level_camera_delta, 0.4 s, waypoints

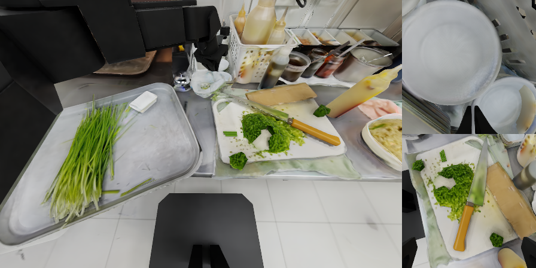R 335 82 200, -55 82 17, 29 0 96, 99. L 55 305 457, 29 95 10, 77 -16 -62, 3. Base. Camera 340, 0 86 50, 100 0 0

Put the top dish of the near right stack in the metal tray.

R500500500500500500500 L495426496499499500497 B500500500
